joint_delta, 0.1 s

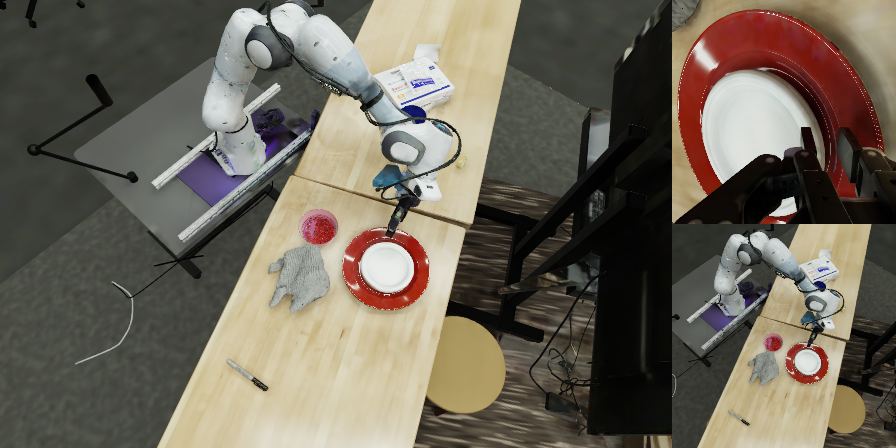R joints 36 25 -22 -107 -29 122 19, 620 54 57, 8 -55 -83, -21 81 -55, 23. Camera 869 -465 1190, -30 34 -89, 74 67 0

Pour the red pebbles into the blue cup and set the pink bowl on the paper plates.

R464414505458623367424505
